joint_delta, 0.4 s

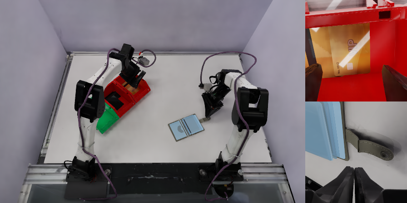R joints -4 112 79 -68 -21 -27, 283 -274 53, -16 38 -91, 33 -85 -41, 0. L joints -19 130 115 -53 12 25, 470 121 76, 27 -32 -91, -73 -68 2, 64. Camera -166 12 948, 51 0 -86, 0 -100 0

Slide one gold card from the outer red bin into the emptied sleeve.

L490518476530458468500
